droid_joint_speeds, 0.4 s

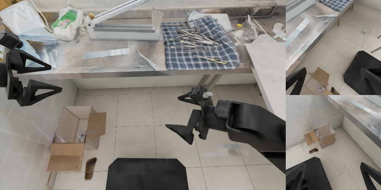R joints -2 41 33 -132 -40 12 50, 373 -71 146, 38 74 -56, 89 -46 0, 99. L joints 69 -88 -88 118 73 -21 -24, 444 290 218, 45 -59 -67, -80 -60 0, 99. Torso joints 12. Base. Camera 220 24 503, 51 1 -86, 1 -100 -1

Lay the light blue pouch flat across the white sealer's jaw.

[0.00, 0.00, 0.00, 0.00, 0.00, 0.00, 0.00, 0.01, 0.00, 0.00, 0.00, 0.00, 0.00, 0.00, 0.00, 0.01, 0.000, 0.049, 0.006, 0.000]
